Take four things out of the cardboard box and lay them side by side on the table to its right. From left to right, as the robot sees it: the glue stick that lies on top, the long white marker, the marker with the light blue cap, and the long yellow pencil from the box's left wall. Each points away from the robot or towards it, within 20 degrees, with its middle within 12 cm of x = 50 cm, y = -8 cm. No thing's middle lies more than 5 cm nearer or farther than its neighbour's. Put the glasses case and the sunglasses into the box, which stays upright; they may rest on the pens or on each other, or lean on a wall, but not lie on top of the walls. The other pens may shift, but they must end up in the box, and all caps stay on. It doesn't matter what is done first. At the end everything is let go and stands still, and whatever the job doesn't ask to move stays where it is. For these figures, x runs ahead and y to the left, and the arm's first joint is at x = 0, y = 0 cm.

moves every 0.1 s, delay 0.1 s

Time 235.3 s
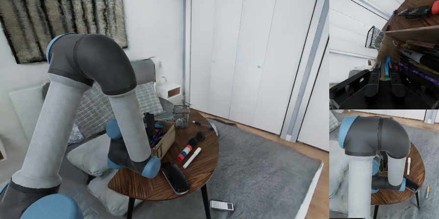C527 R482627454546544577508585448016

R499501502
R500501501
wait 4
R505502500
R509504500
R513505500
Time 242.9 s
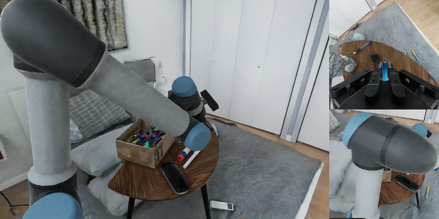C527 R538620426529587540540527413012

R509546495473474506490
R505542493474473507490
R502537492476474508490
R500530492480477509490
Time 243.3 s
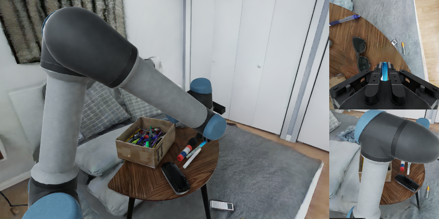C527 R541635424511598516566504425012

R499525493484480509490
R498518494488484507490
R498512496492489504490
R498506498497495502490
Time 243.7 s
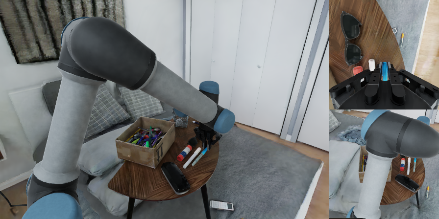C527 R540641421501600501580500441012

R499503500
R499502501
hold
hold
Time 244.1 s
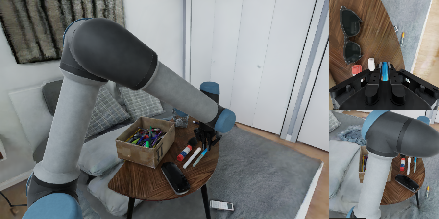C527 R540642421500600500581500441012

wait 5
R500504500
R500508500
R500510500
R500508500
R499506499
